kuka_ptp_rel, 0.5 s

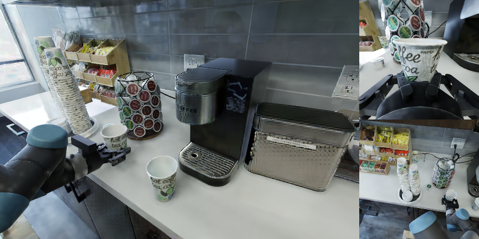R joints -229 -96 142 -23 39 162, 466 -41 50, 97 7 -24, 7 -100 0, 62. Camera 169 -544 457, 71 52 -48, 58 -81 -3

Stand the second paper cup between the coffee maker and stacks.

PTP_REL {A1 -0.18, A2 3.11, A3 1.39, A4 -4.44, A5 -0.17, A6 -0.10}
GRIP(62.0)
